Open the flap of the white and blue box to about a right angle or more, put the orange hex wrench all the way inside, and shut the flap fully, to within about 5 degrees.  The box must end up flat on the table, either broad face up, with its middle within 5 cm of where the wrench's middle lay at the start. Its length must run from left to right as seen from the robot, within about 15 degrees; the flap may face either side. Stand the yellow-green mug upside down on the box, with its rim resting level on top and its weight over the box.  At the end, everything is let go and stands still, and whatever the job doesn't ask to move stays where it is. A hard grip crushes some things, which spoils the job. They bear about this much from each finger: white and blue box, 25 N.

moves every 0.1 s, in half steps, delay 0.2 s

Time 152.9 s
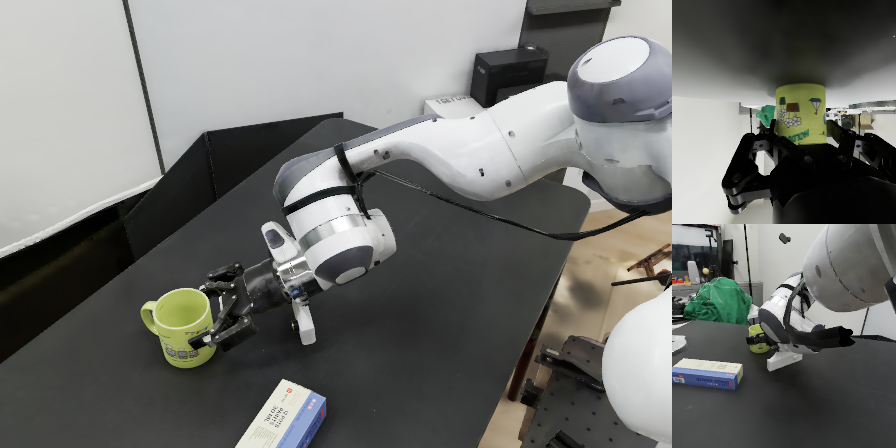C538 R435673405410538478523499403087e579580395

R490508502
R492506503
R494506504
R494506504
R496506503
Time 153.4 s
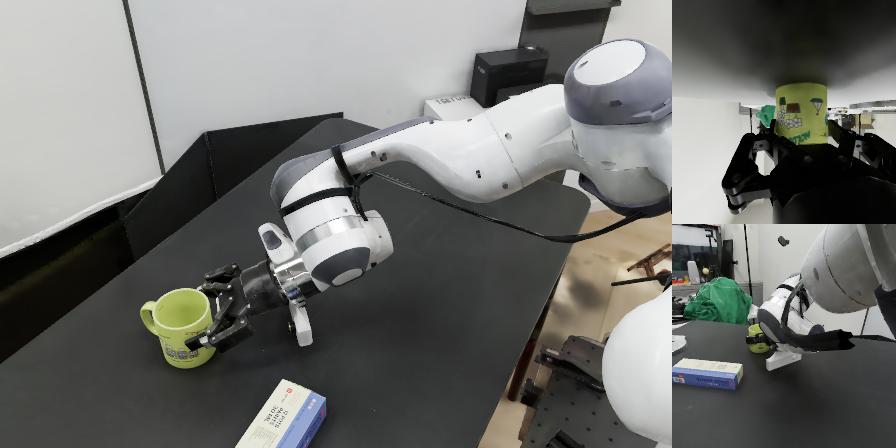C538 R434673405410537478523499403087e578581395

R497506501
R500504500
hold
R504502500
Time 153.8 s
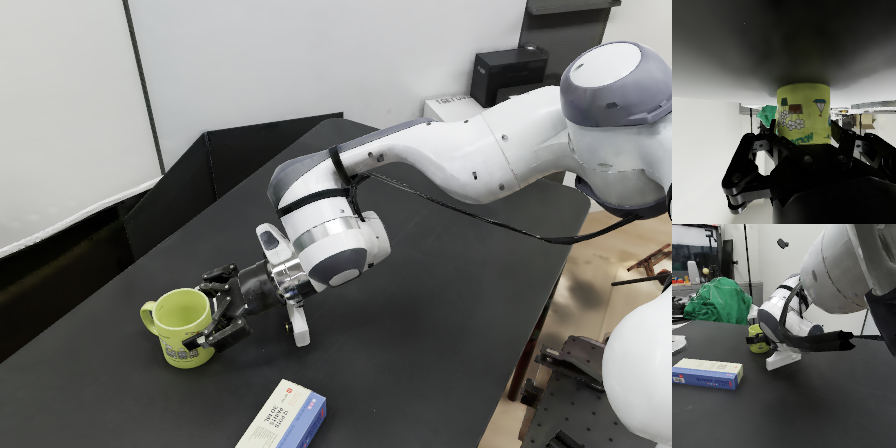C538 R433673405410537478523499403087e578582395

R504502500
R504502500
hold
hold
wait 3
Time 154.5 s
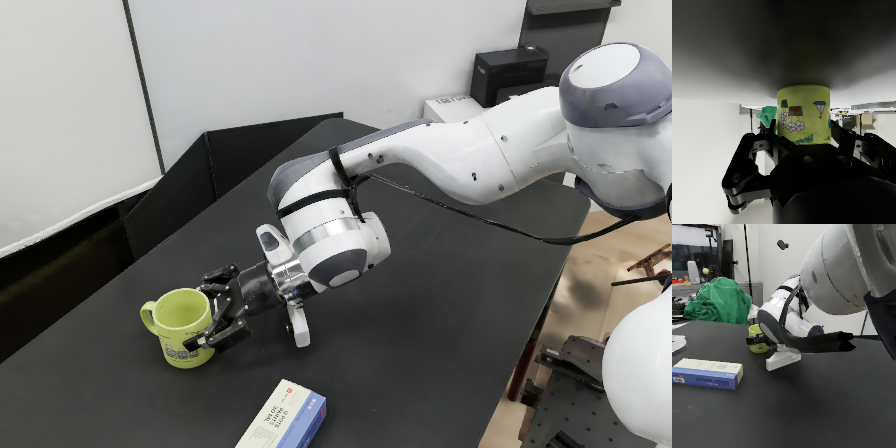C538 R433674405410538478523499403087e577582395

R496498498
R493498497
R495498497
R494498499
R494498499
R494498499
R494498499
R496498500
R497498501500500500460
R500498500500500500460
R500498500500500500460
R500498500500500500460
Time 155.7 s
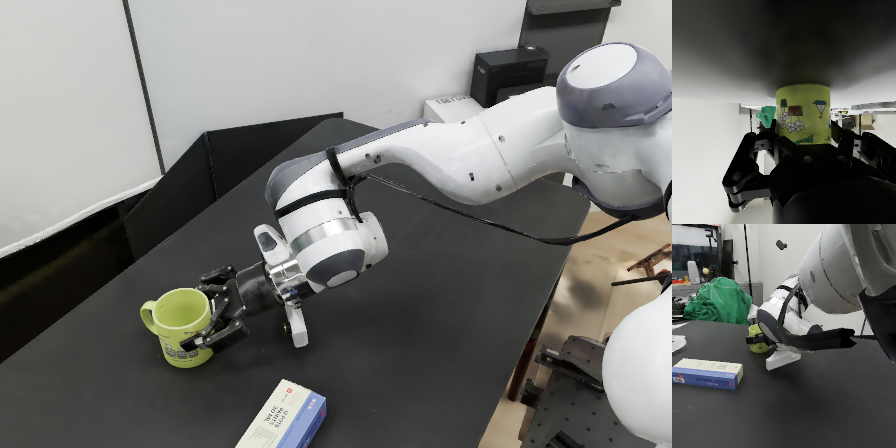C538 R433674405410538478523499403085e577582395

R500498500500500500460
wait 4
R503482499
R504464497
R504438495
R506412492
R514384484473504496490
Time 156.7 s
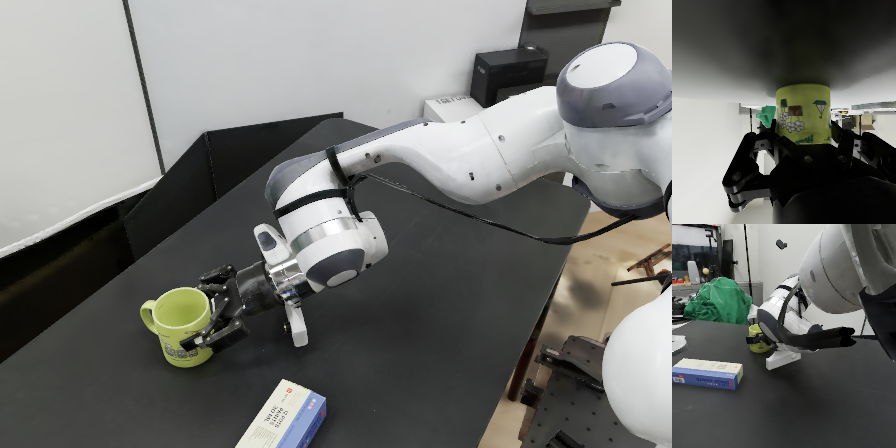C538 R432673405410538478523500403085e577581395

R522366477449506491490
R534368470425510485490
R542376462414510482490
R552398451407510476490
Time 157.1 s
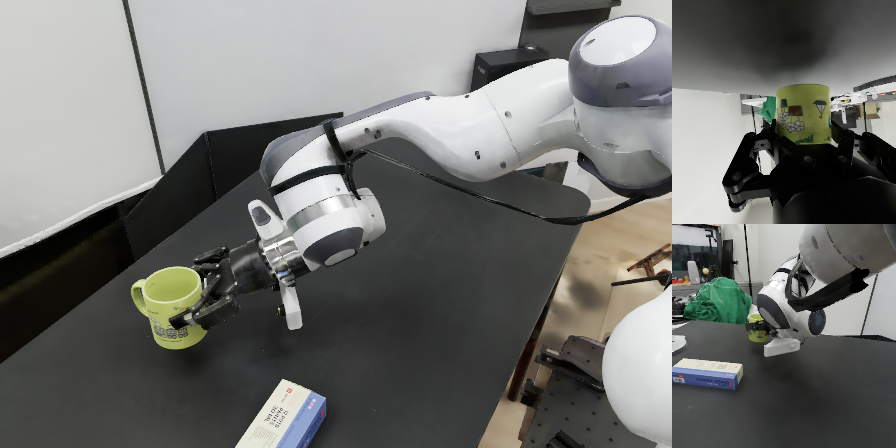C538 R431658405410535475519481404085e577570393

R559418446404508473490
R566438440402508469490
R566448438402508469490
R566458438403510466490
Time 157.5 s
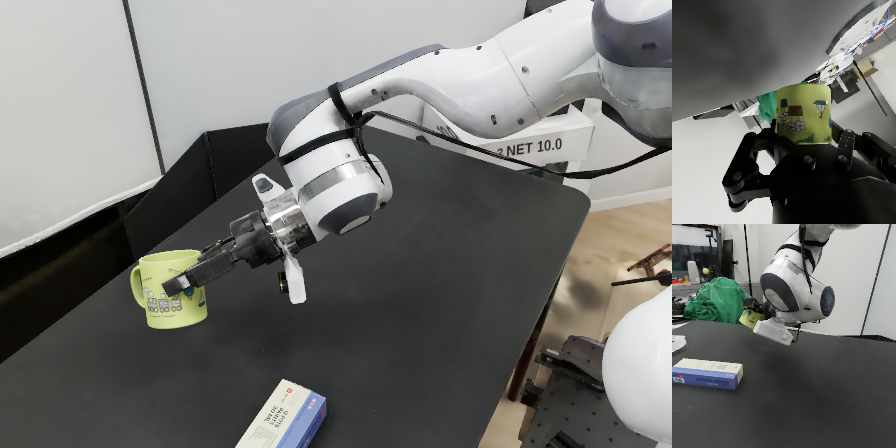C538 R434646400412532466511442419085e578556390

R564462439403508466490
R561466440405508462490
R560468442404508460490
R560470442405506458490
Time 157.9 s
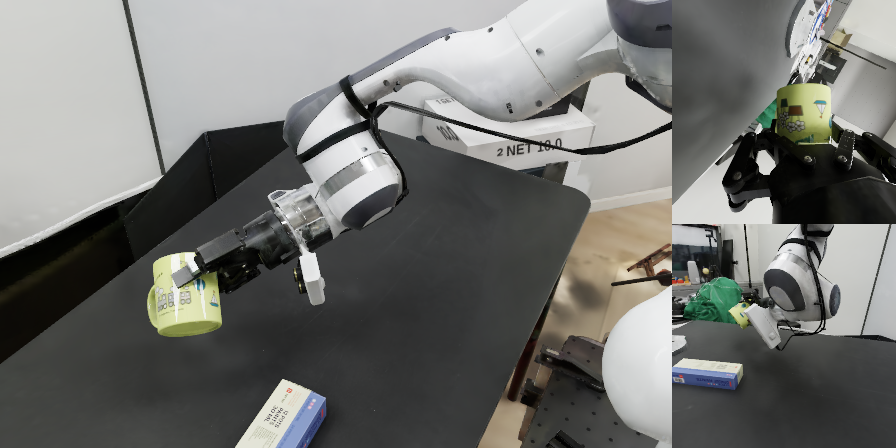C538 R442643392416529454494411455085e578548386

R558470441406504456490
R558474441409502453490
R558478441411500450490
R557482439413498446490
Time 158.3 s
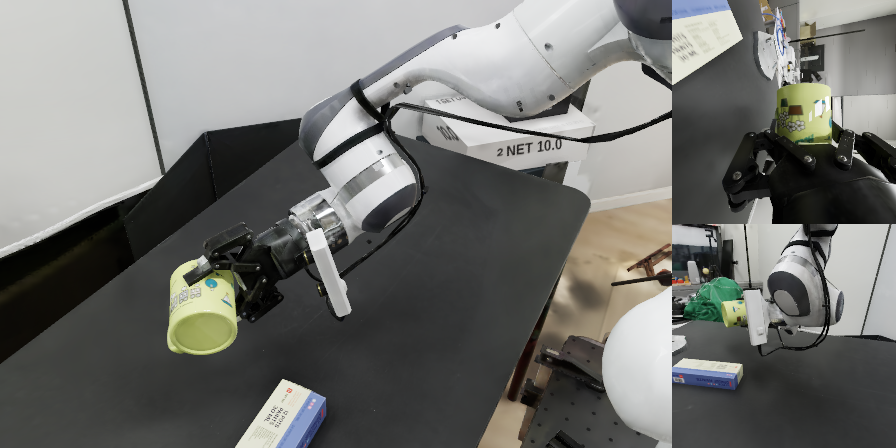C538 R449642385420523445472404500085e578544383

R558486437414496444490
R559488435416494443490
R560490433417492441490e478474481
R564496430418492440490e477476483
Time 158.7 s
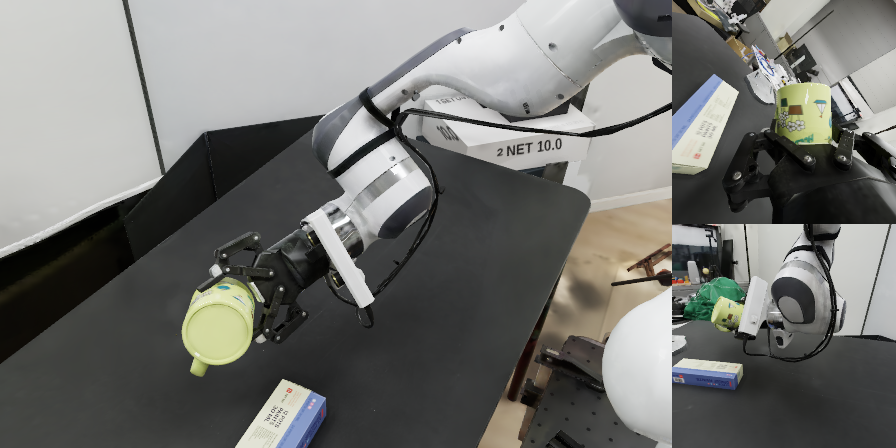C538 R456642377425519436448424539085e578541382

R567500428420490436490
R570514422424490436490
R569528418427488435490
R552546432448492456490
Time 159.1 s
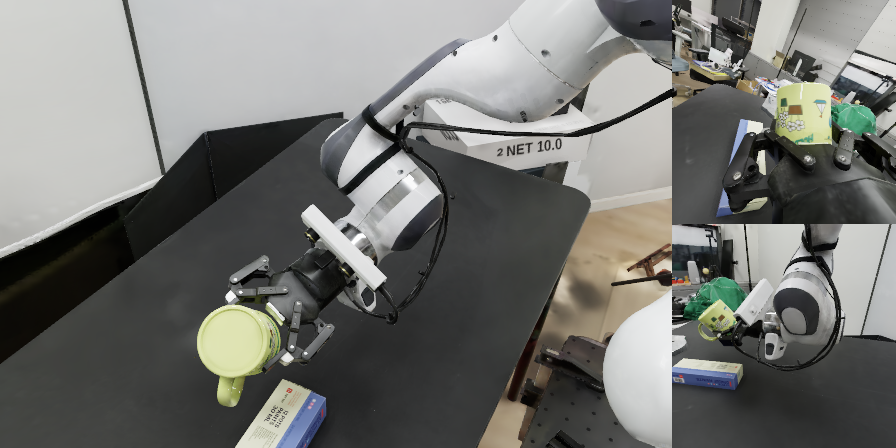C538 R464645369432514428428465560085e575540381

R529558447465494475490
R511554463479498492490
R500550471485500500490
R493532486489500504490
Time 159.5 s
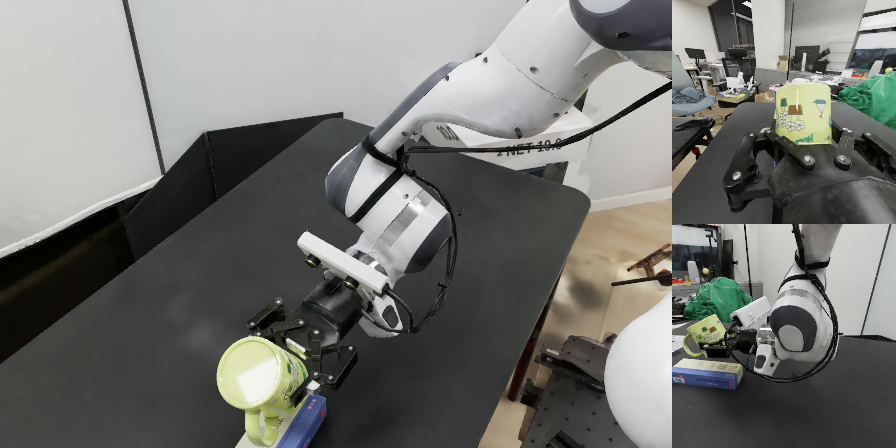C538 R472653360439514422421498562085e571543382

R492516494491502505490
R492502498495502506490
R492496498495500506490
R495494497496500505490
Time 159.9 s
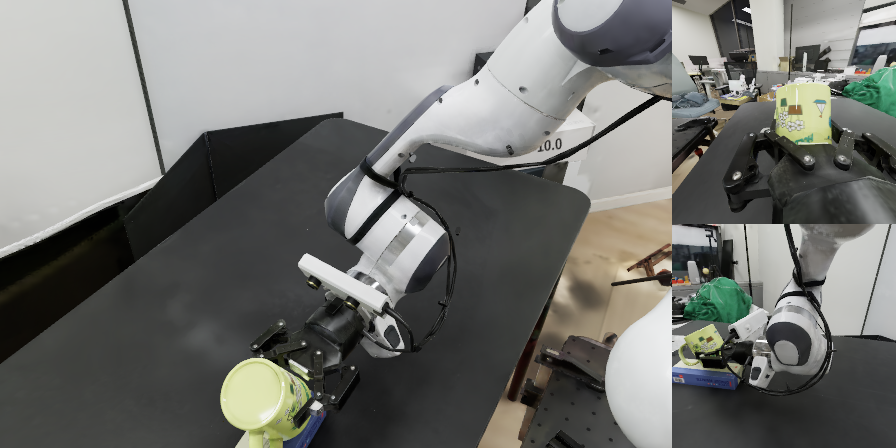C538 R473659358439512422421501562085e570547385

R494494495495500506490
R495494496496500505490
R495494496496500505490
R497492496497500505490
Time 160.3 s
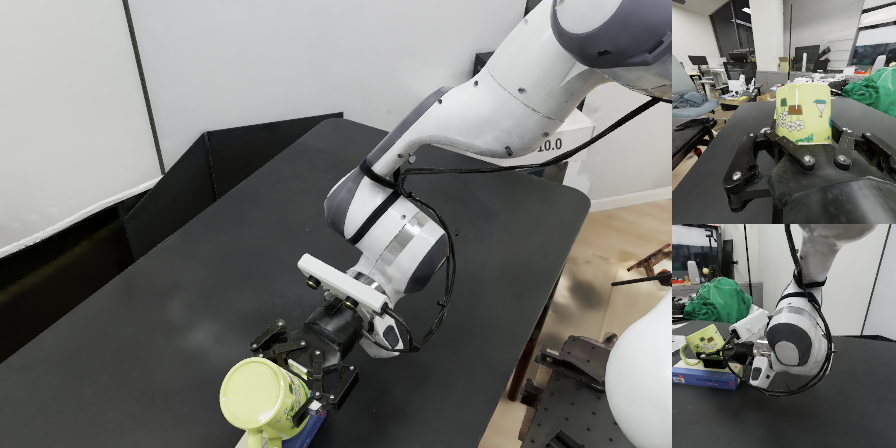C538 R472659358439512422421501562085e570548385

R496490498
R498490499
R500492500
R500494500
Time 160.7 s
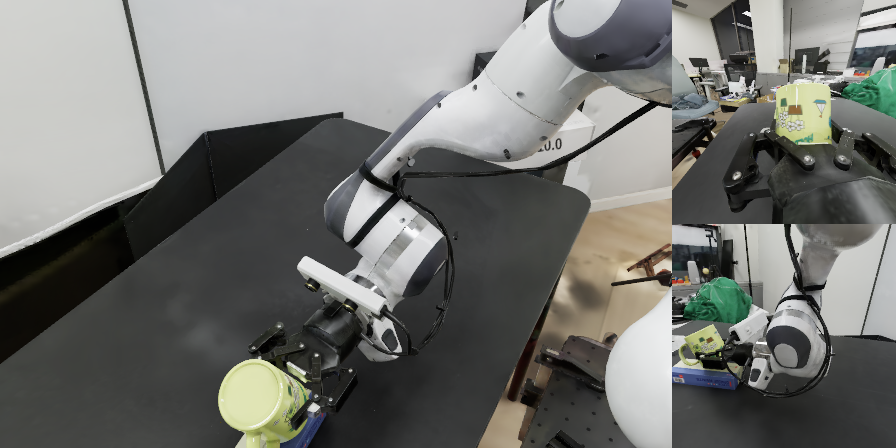C538 R472659357439510422421501562085e570549386

hold
hold
hold
hold
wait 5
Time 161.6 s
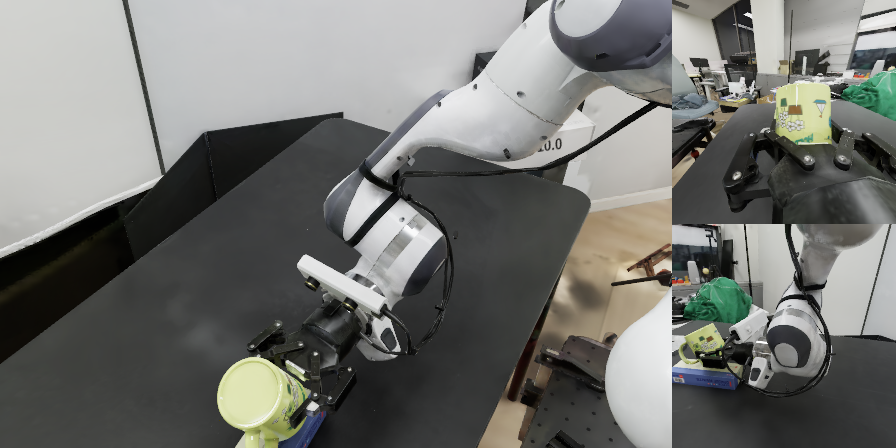C538 R472658357439509421421500562085e571549386

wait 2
R504514497
R503528499
R503534499
R502542501
R502544505
R502546510
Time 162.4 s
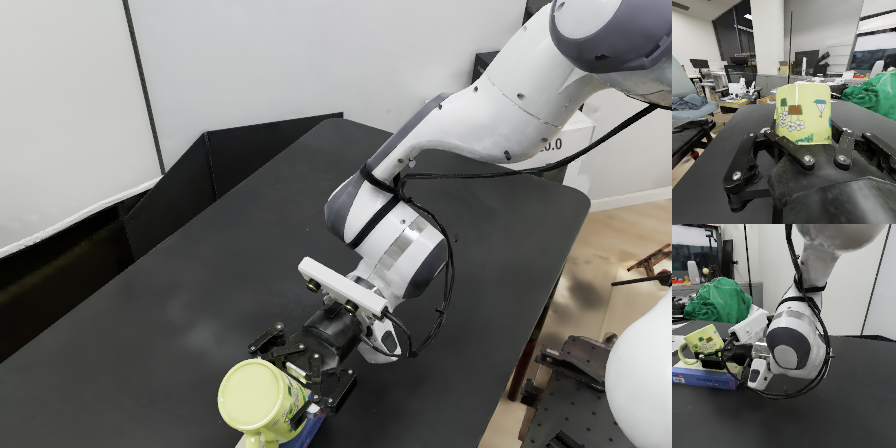C538 R472659357438508422421500562085e571550387

R504546515
R507546519
R506540516
R506538516
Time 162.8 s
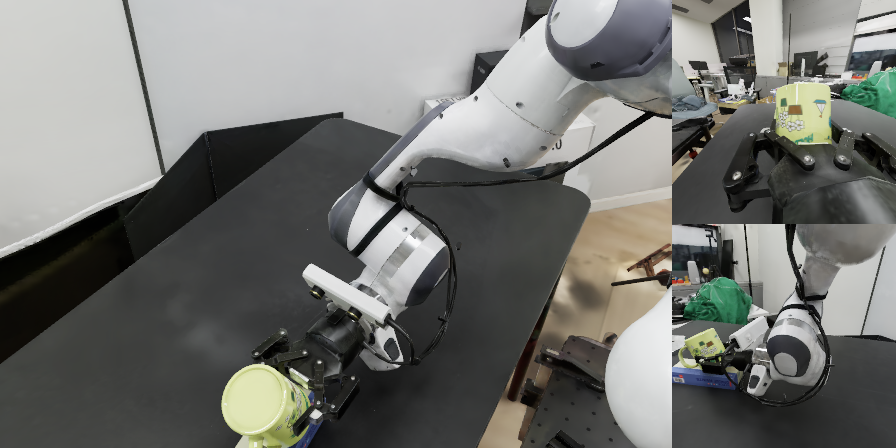C538 R473662357438507422422501563085e571553388

R507536514
R508538517
R510542520
R512546521
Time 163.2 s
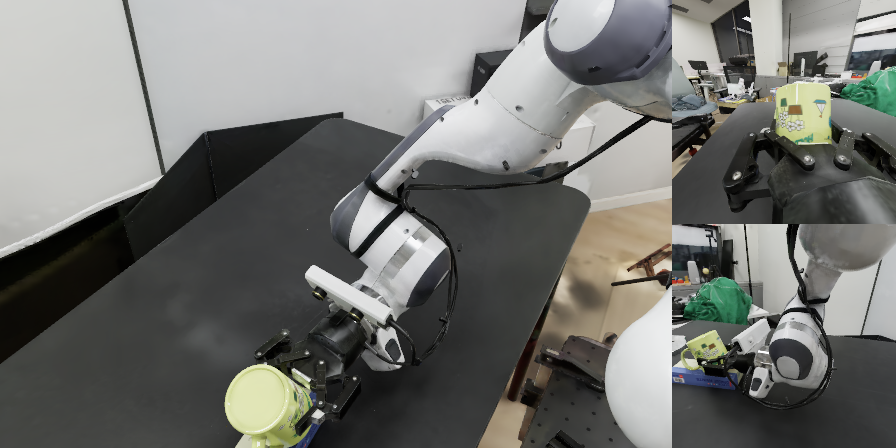C538 R473663358438507422422500563085e571554388

R513548524504498495490
R514548522504498495490
R512548521507498494490
R512548521507498494490
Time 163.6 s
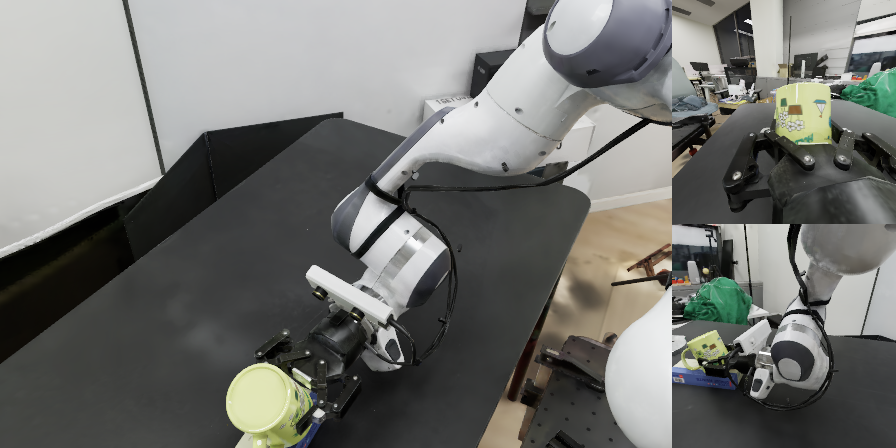C538 R473663358438505422422500562085e572555389

R510548520508498493490
R510548520508500493490
R510548520508500493490
R509548518508500493490
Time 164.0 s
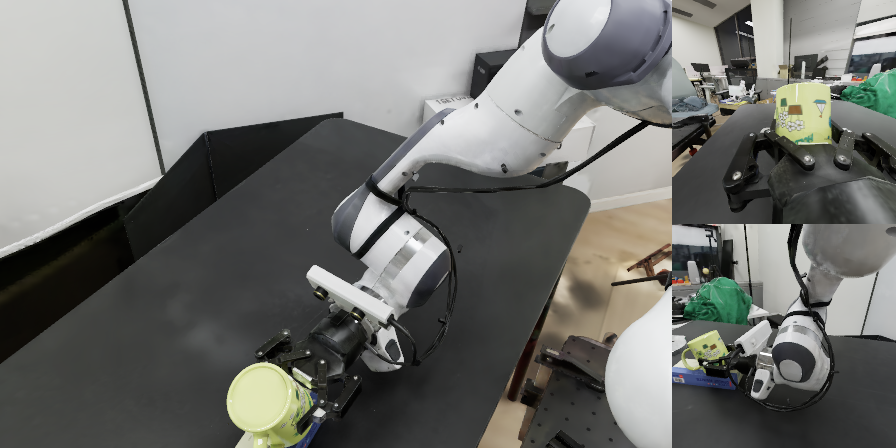C538 R473663359438504422421500562085e572556389

R508546515508500493490
R507544512508498493490
R505540509505498494490
R500536504505498494490
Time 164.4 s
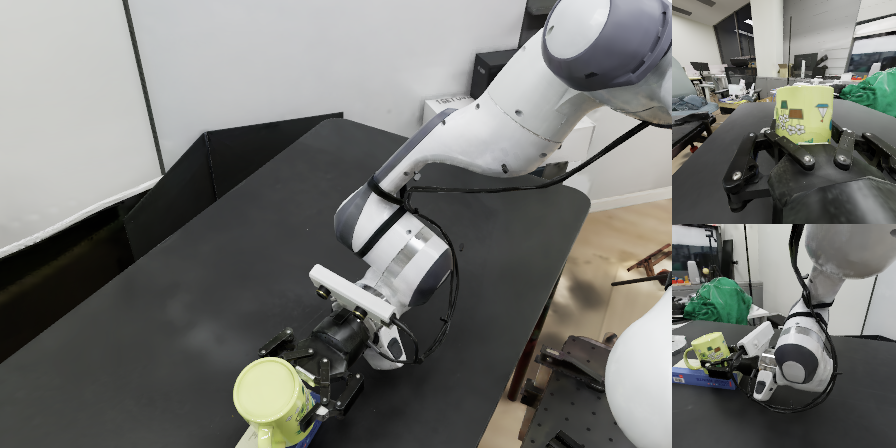C538 R475665360438505422422500562085e572557389

R498528499504498495490
R494518493
R491512491
R491512491
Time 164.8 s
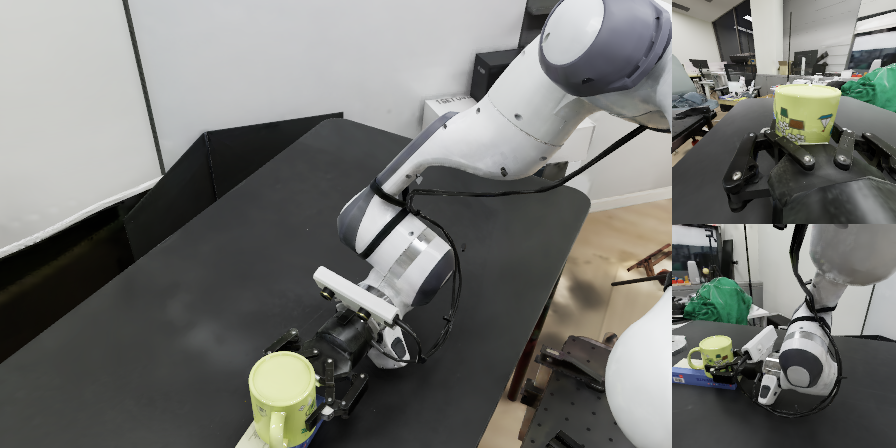C538 R476667362438507422422500562085e572558390

R491512491
R491512491
R491512491
R491512491
R491512491
R491512491
R491512491
R491512491
R495504496
R500496500
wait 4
R500496500502498496514
hold
hold
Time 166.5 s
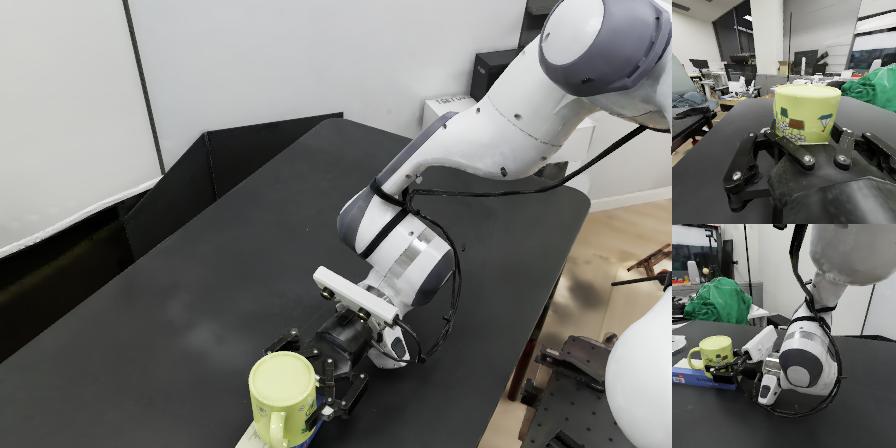C538 R476667362438507422422500562085e572558390

R499492497
R498484495
R499484493
R500484496
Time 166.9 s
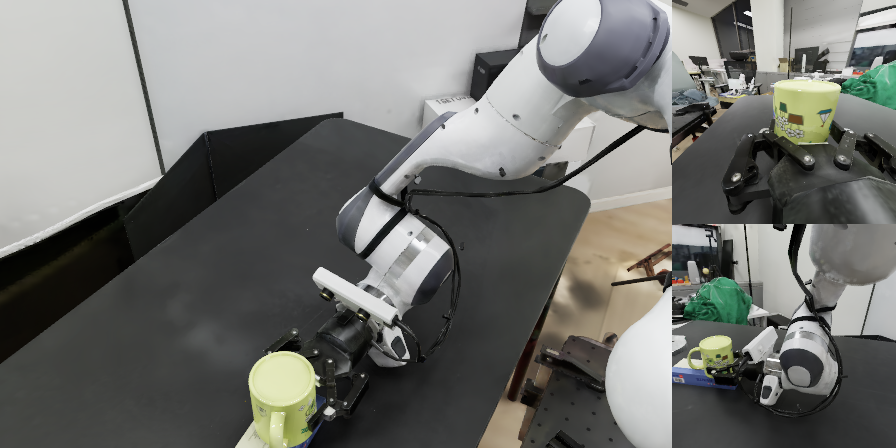C538 R476669363439509422421500562088e571558390

R502484496
R501484498
R502484496
R510484507
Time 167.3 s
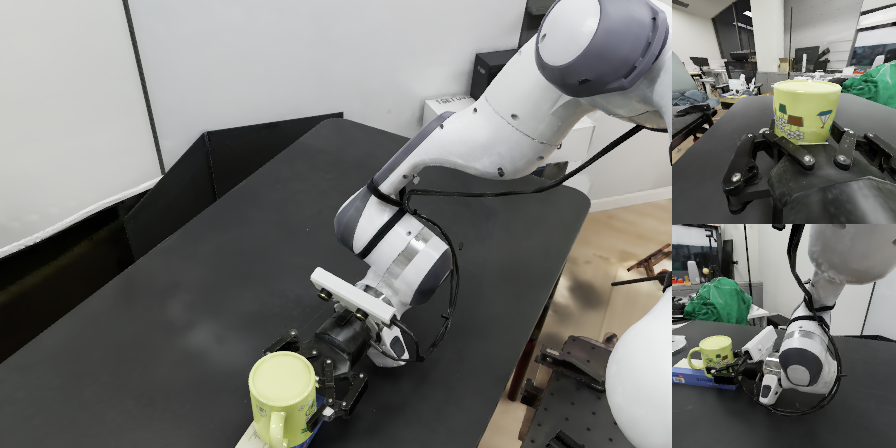C538 R476669363439509421421501561088e571558390

R519482516
R528476529
R539472540
R554450559
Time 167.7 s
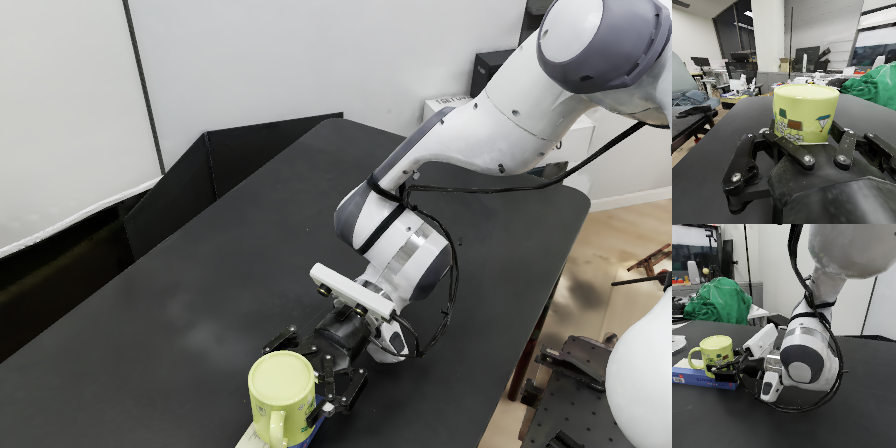C538 R476667363439509421421501561088e571556389

R565430573
R570414581
R572408587
R553434560
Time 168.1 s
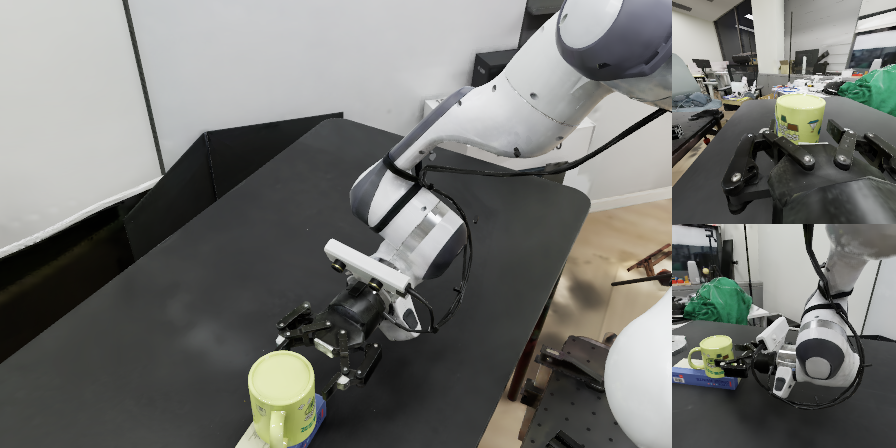C538 R483658372439508421421501561088e576550387

R534466536
R516492512
R507504499
R505508498
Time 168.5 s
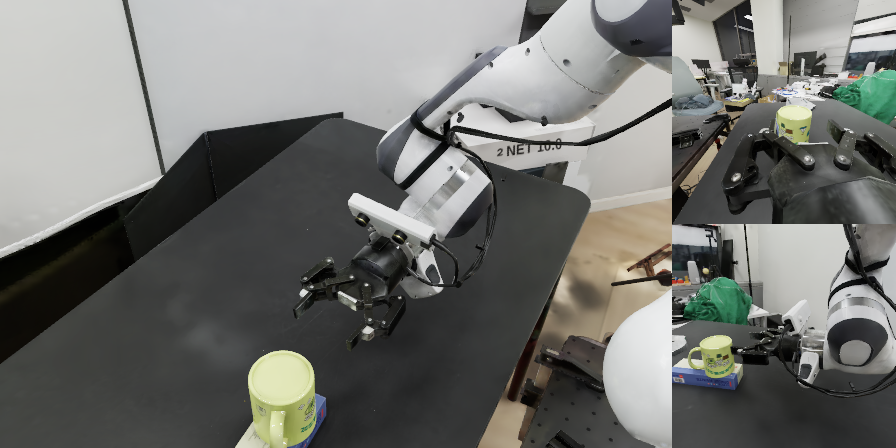C538 R489649380439510422421501562088e580544383

R505508498
R504508500
R502508501
R502508501
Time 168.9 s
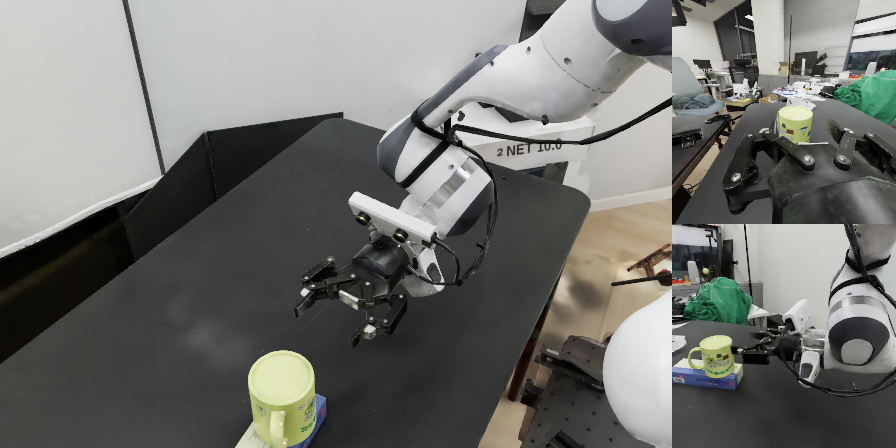C538 R489648380439510421421501561088e580544383

R499506502
R498502504
R497500505
R497498505
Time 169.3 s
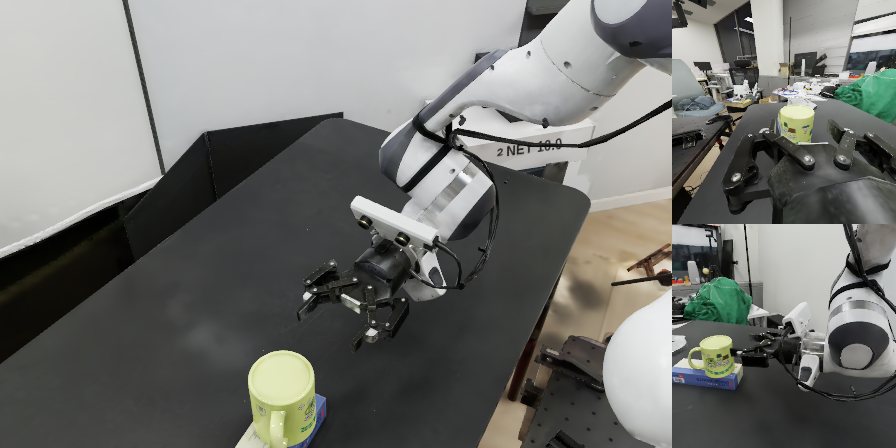C538 R490650379439508421421502562088e580545384

R497500505
hold
hold
hold
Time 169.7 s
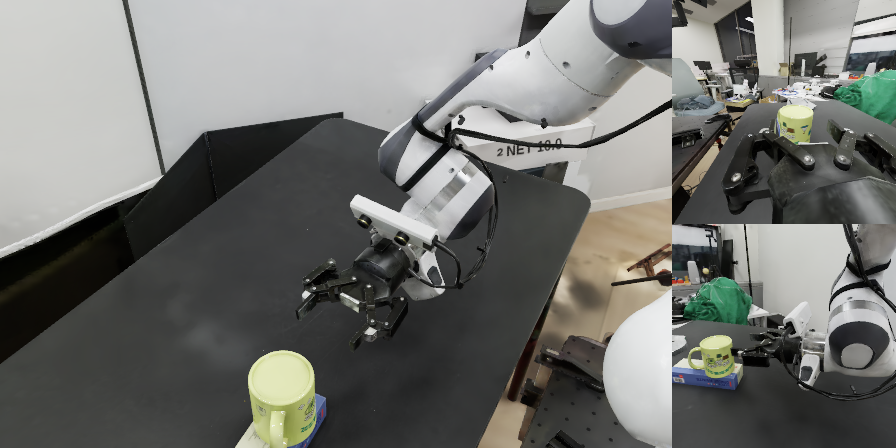C538 R490649380439509421421501561088e580545384

hold
hold
hold
hold
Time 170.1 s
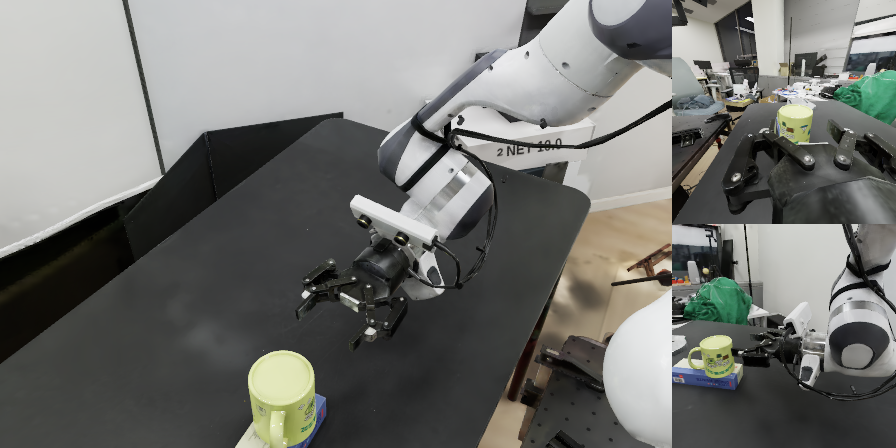C538 R490650380439509421421501561088e580545384

hold
hold
hold
hold
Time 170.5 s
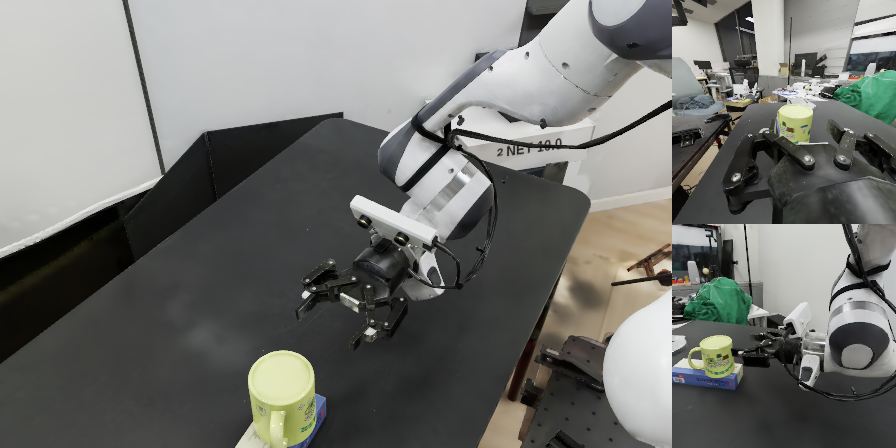C538 R490650380439508421421501561088e580545384

hold
hold
hold
hold
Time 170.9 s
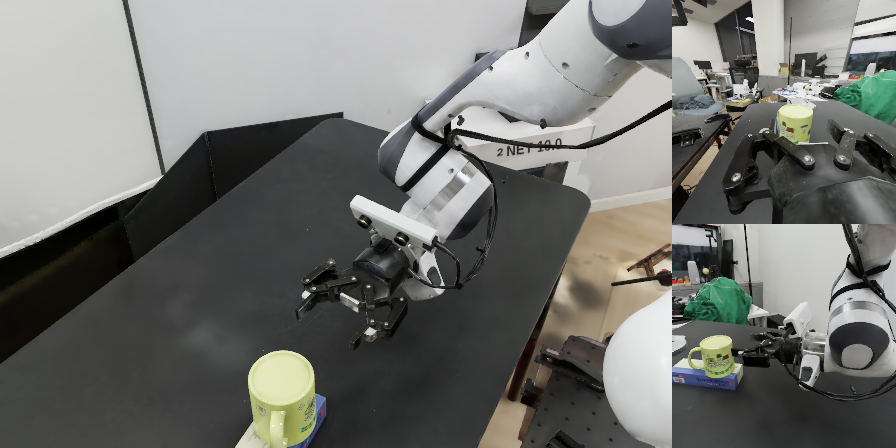C538 R490650380439508421421501561088e580545384

done
